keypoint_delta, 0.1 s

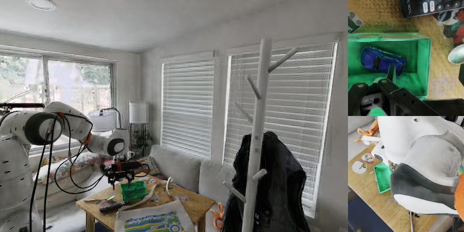R -286 560 1020, 0 100 0, -93 0 -38, 79. Camera 618, 0 13 99, 100 -3 0

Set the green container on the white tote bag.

R500502504504499503496499498
